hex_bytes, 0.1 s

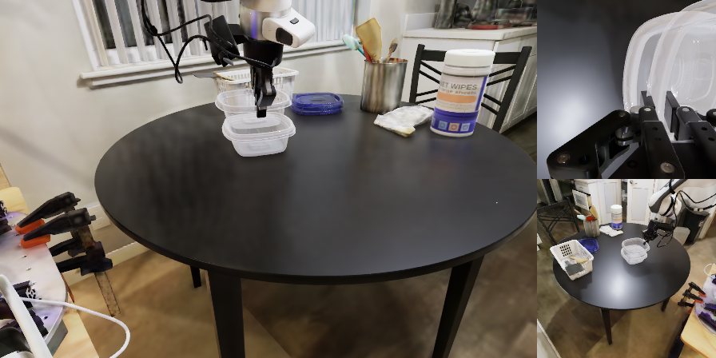R -25 188 686, -10 94 33, -22 -35 91, 14. Camera 311, -2 47 88, 100 4 0

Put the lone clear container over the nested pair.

7FE7E883A800800800FFD
